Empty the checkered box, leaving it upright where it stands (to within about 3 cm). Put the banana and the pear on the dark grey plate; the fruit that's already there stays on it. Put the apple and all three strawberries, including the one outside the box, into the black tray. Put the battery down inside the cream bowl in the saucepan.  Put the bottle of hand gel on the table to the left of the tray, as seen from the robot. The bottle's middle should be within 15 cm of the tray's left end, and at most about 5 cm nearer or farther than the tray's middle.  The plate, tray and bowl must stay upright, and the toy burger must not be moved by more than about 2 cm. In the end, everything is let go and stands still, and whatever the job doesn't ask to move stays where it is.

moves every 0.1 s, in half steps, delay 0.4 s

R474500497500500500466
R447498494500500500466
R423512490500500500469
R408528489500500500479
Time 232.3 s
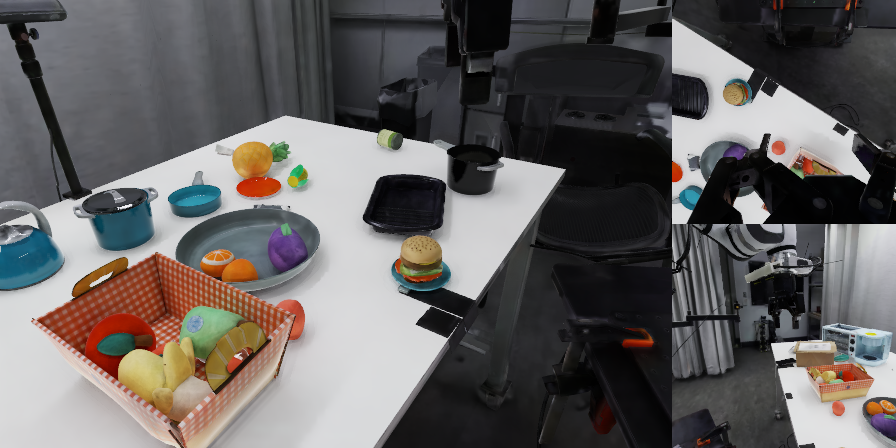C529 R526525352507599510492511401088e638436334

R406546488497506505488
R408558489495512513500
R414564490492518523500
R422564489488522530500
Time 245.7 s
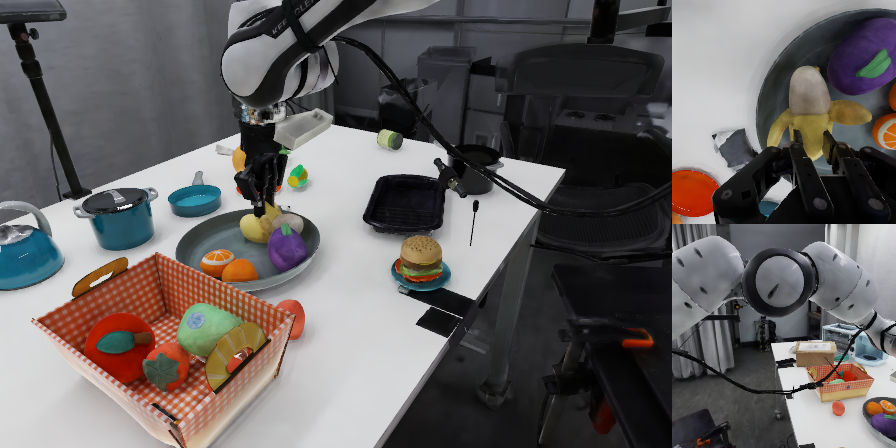C529 R464598441494600499458496409026e561491378

R502502505
R503500504
R504498502
R504498502
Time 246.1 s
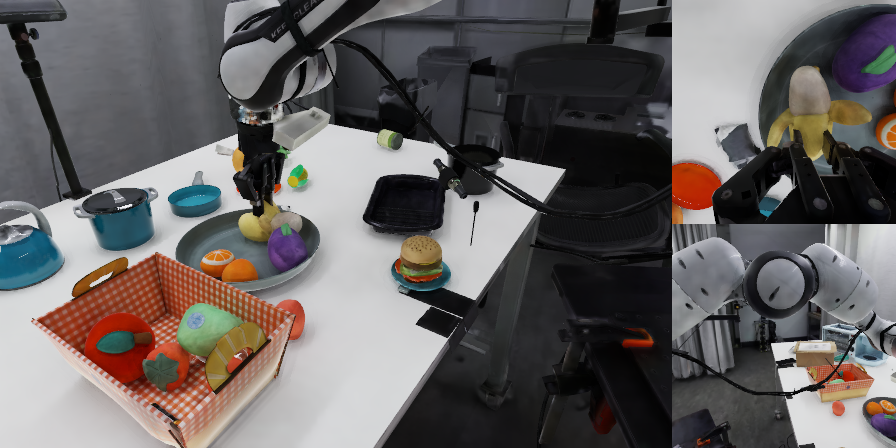C529 R463598442494600502460499408026e560492378

R504500500
R505500498
R504500497
R504500497
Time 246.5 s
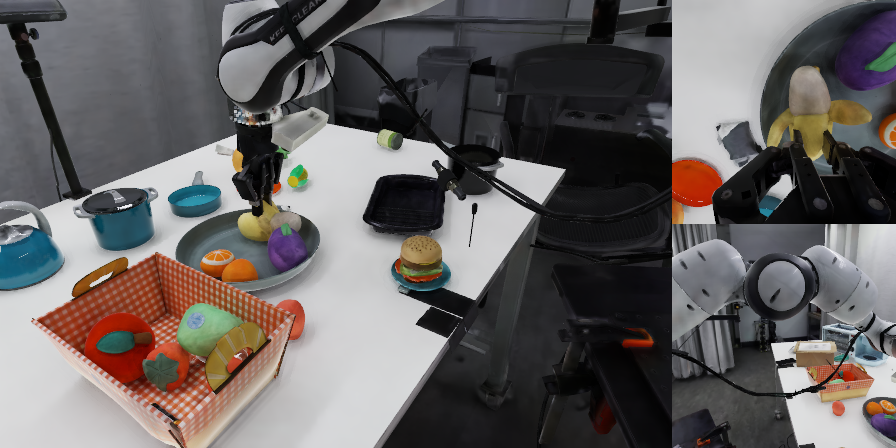C529 R463598443495600503460500408026e560493377

R504500497
R504500497
R502500496
R502500496
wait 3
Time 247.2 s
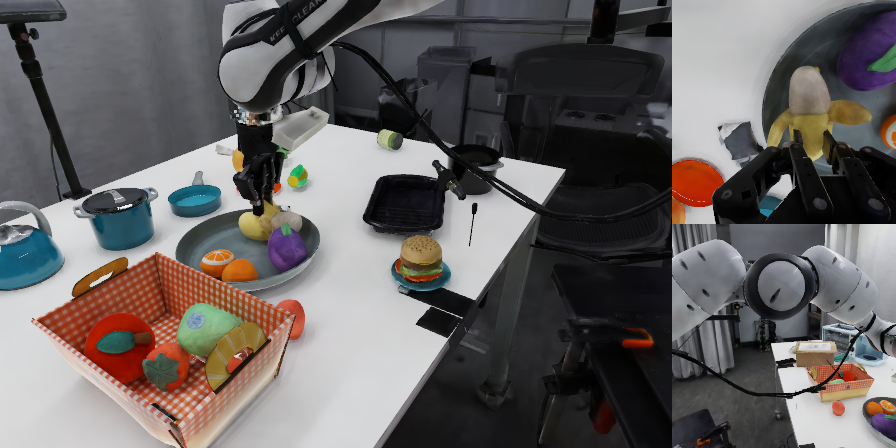C529 R463599443495600503460500408026e560493377

R499498497500502500540
R499498497500500500540
R499498497499500502540
R498498499499500502536
R498498499499500502526
R500498500499500502518
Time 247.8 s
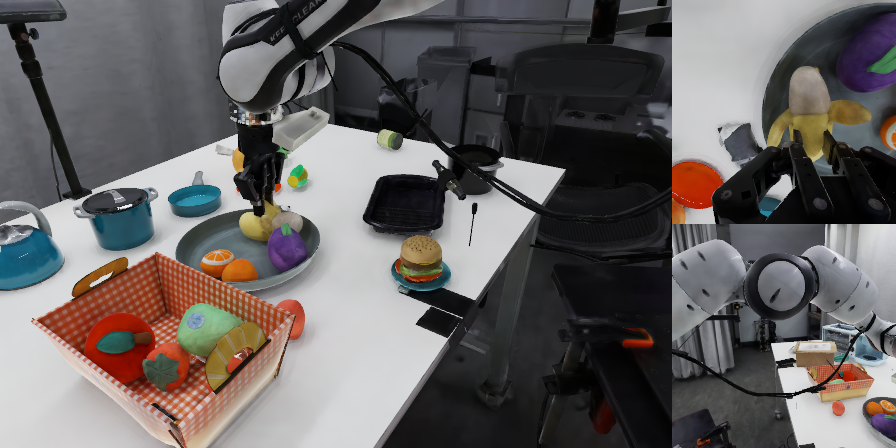C529 R464599443495600502460500408030e560493377

R500498500499500502509
hold
hold
hold
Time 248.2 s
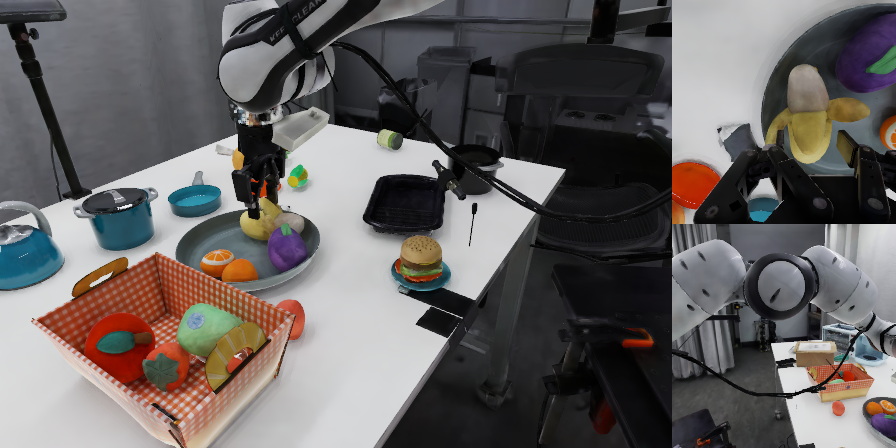C529 R464599442496600502460500408070e560493377

hold
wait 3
R490484490
R481472481
R473456462
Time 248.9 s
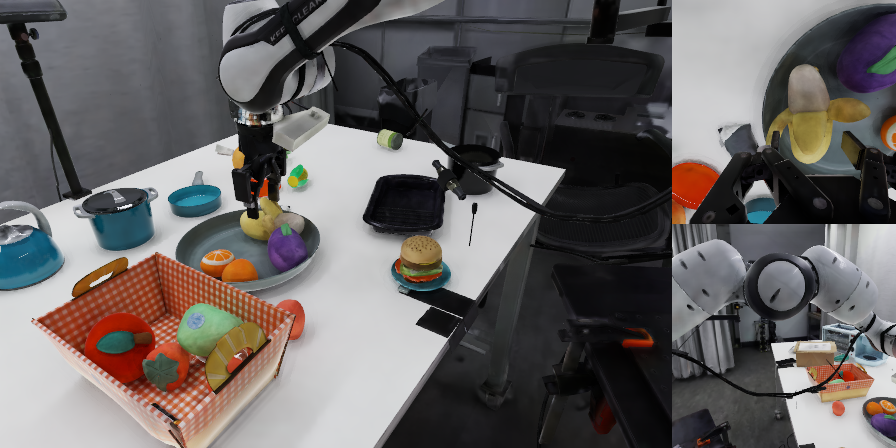C529 R464599443496600502460500408070e560493377

R468448446500496500500
R471450425500488496500
R477458412501480494500
R487470406501476494500
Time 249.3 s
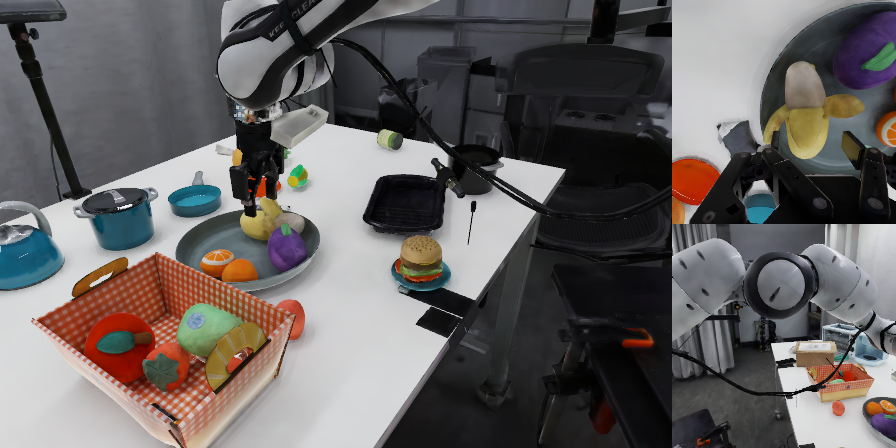C529 R462596441494600502460500408070e560491376

R496480407502472492500
R506488410504468493500
R509492413504468493500
R508494415506468494500
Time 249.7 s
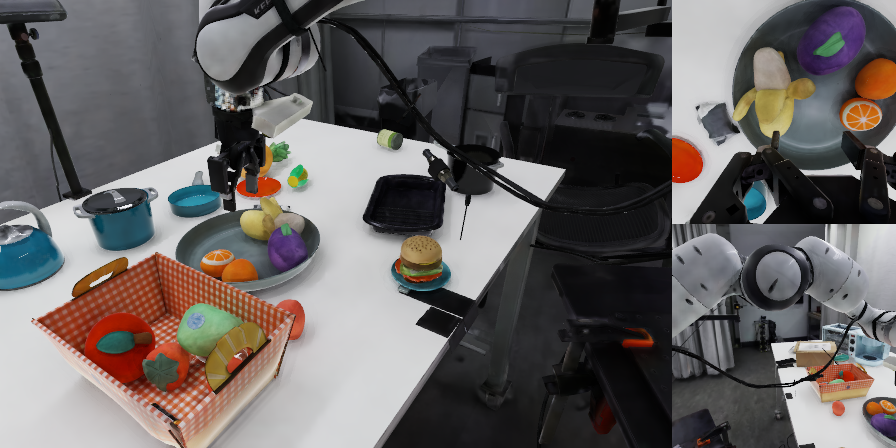C529 R455589432492600501465499406070e559488373

R505494416506468497500
R502494417506466497500
R502494417506466497500
R502492417506468497500
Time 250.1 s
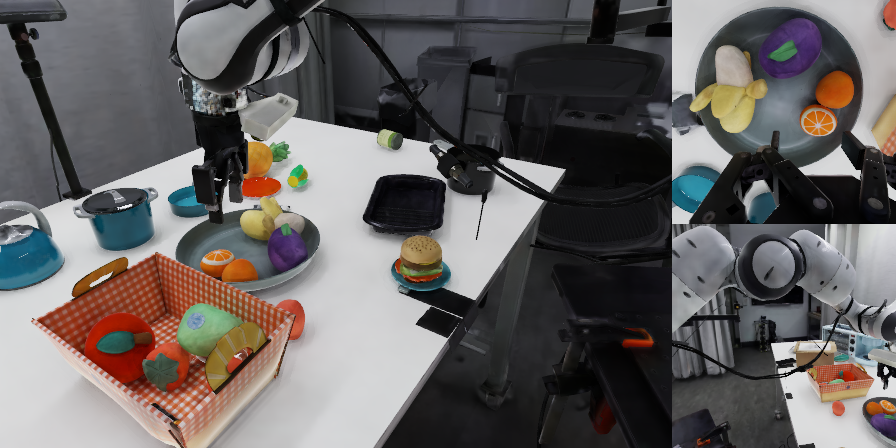C529 R453587417494600500478498402070e559483368

R501492419507468499500
R500492420507468499500
R500494420507468499500
R499494422508468498500
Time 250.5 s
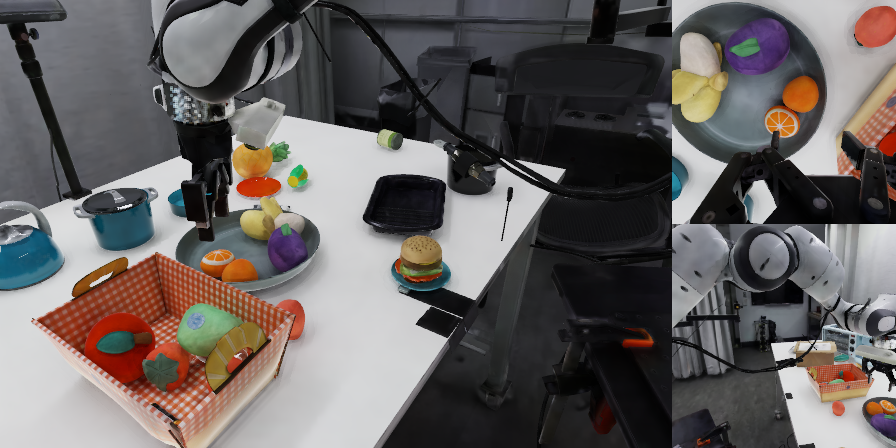C529 R451586403495600499493499400070e559479363

R499496422508466498500
R497500423507468499500
R496506425507468499500
R494514428505476498500
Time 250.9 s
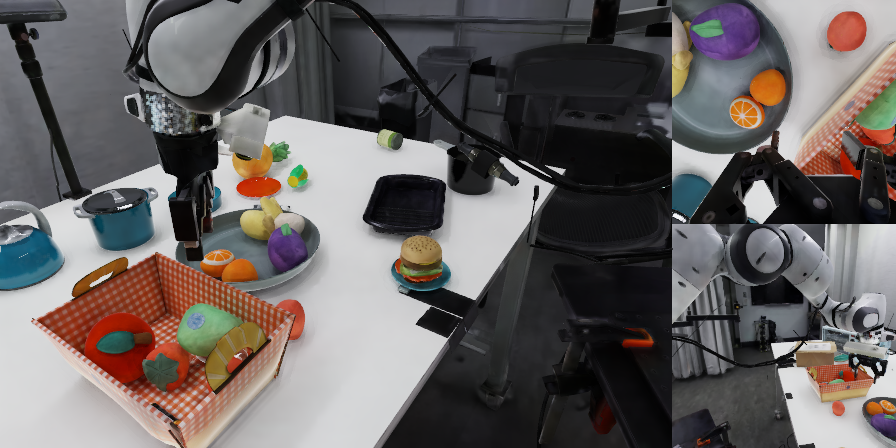C529 R449585389495600499508500400070e560475359

R493522430505486498500
R491530438504492500500
R489534449506496501500
R488536459506498501500
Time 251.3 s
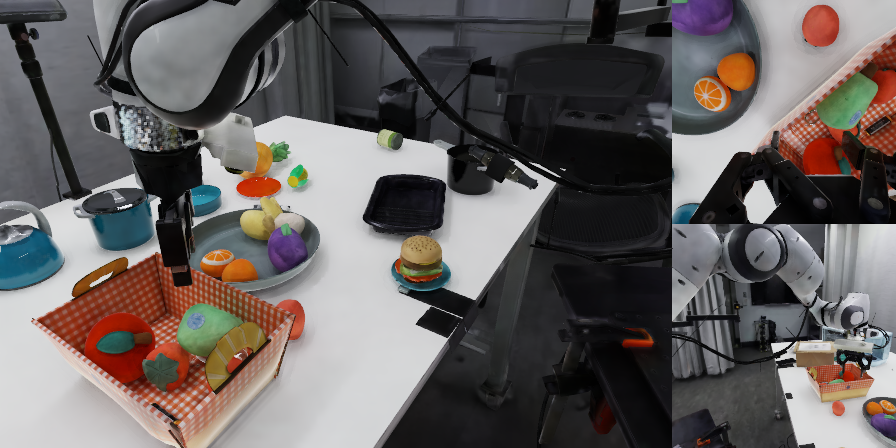C529 R448585373495600499524500403070e559474354

R488532480506500501500
R488532489506502501500
R488530493506502501500
R489530496506502501500
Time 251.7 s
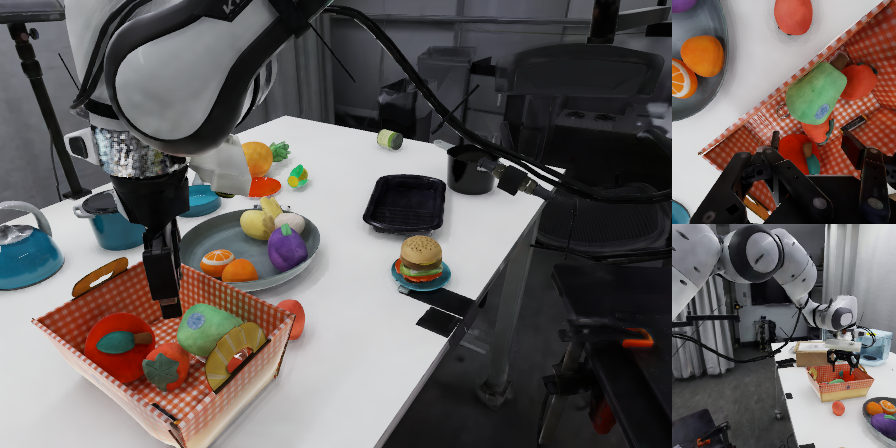C529 R447588363496600499528500404070e558474351

R487528495506502501500
R487526495506502501500
R487526495506502501500
R487524495506502501500
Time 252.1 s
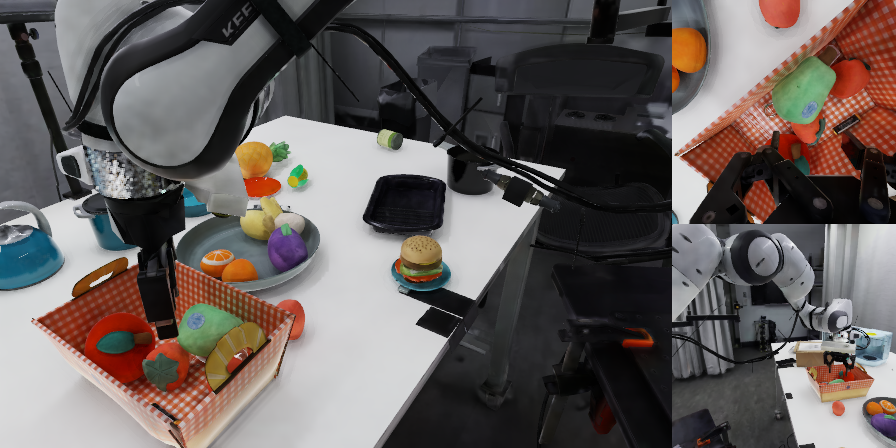C529 R447591359496600499528500404070e557475349

R486524497506502501500
R486520501506502501500
R485516506506500501500
R485514510506500501500
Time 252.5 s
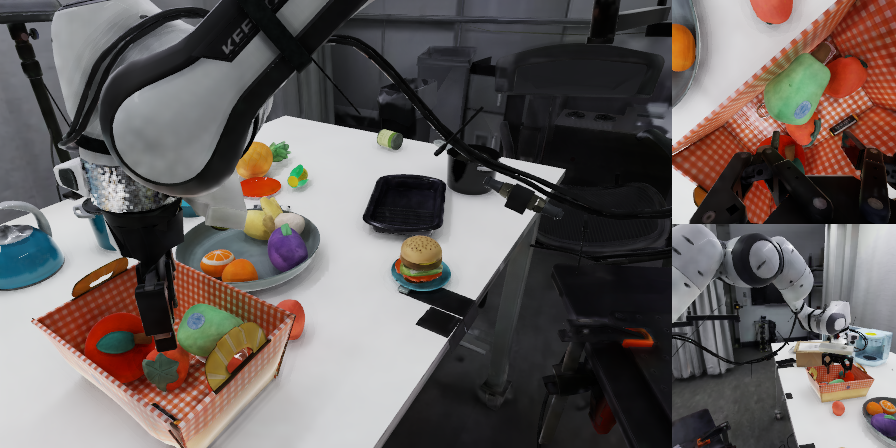C529 R447593357496600499528500404070e557476348

R484512512506502501500
R484512512506502501500
R484512512506502501500
R485512510
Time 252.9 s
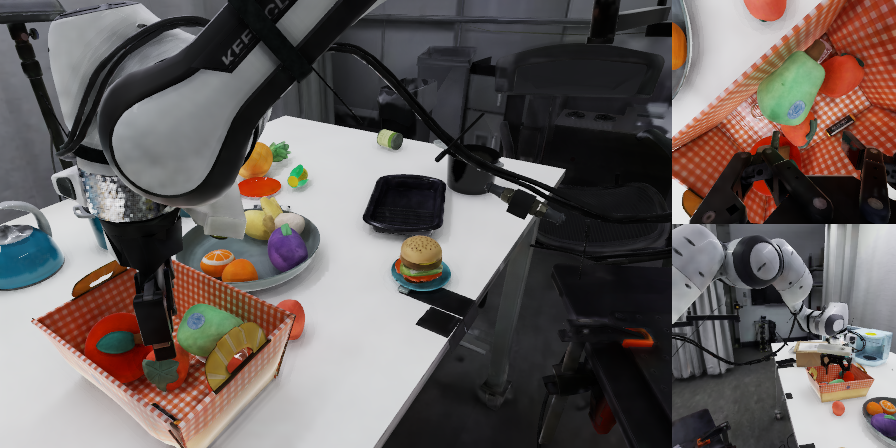C529 R447594355496600499528500404070e556477348

R489510508
R493506505
R496500503
hold
R502496501
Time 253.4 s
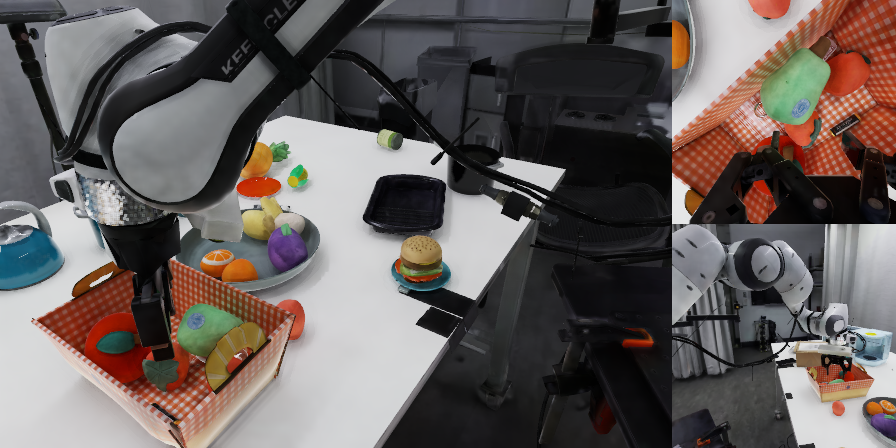C529 R446596356496600501527502404070e555478348

R504496502
R504498500
R504498500
R505498498
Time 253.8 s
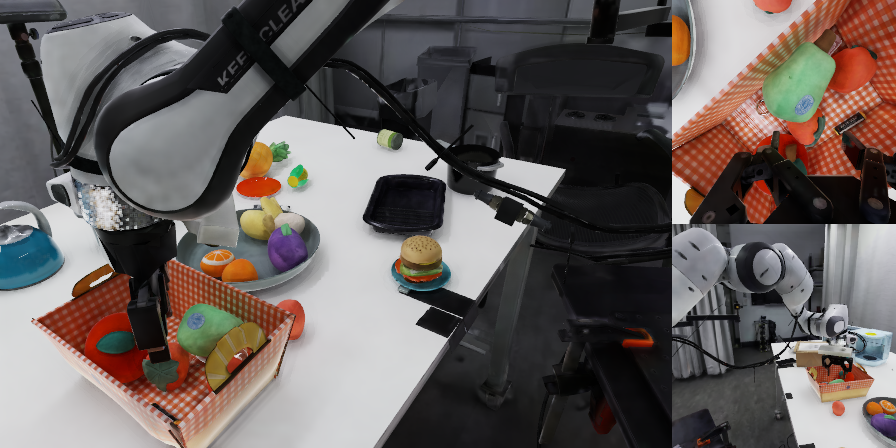C529 R445596357495600502527503404070e555479348

R505498498
R505498498
R505498498
R505498498
R505498498
R505498498
R505498498
R505498498
R505498498
R503512499497500496500
R500528500497502494500
R497538501495502493500
R491548500494502494500
R484550500495502497500
R481550501
R478538502
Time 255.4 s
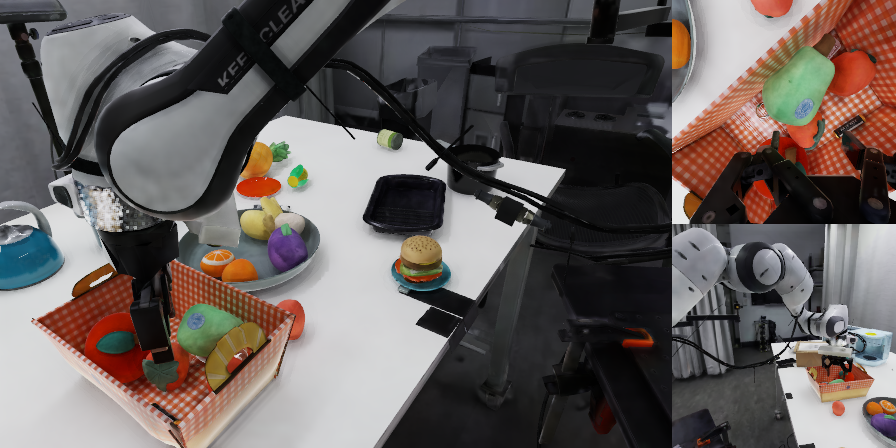C529 R446597357497600502527502404070e555480348

R478534502
R478530502
R478526502
R478526502
